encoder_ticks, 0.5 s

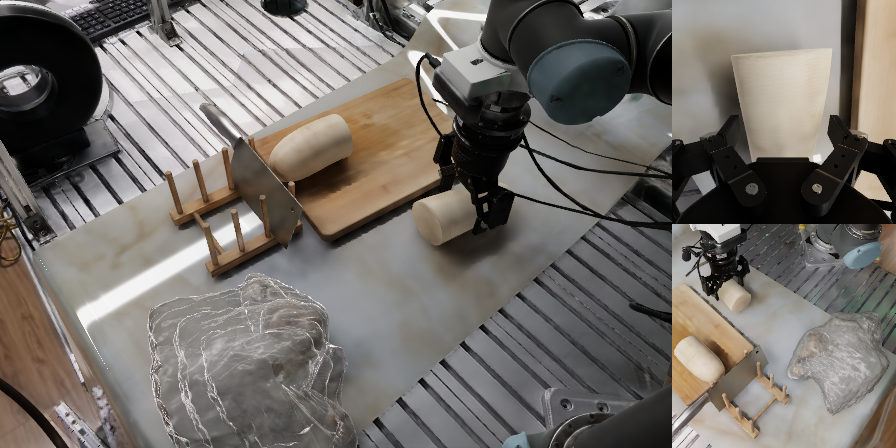R joints -31 -94 119 -113 -90 -105, 412 -122 31, 0 1 -100, 97 -24 0, 86. Camera 138 395 709, 44 -41 -80, -65 -76 3
1701,975,3403,761,1025,854,86

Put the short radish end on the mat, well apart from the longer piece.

1702,955,3358,827,1025,853,86
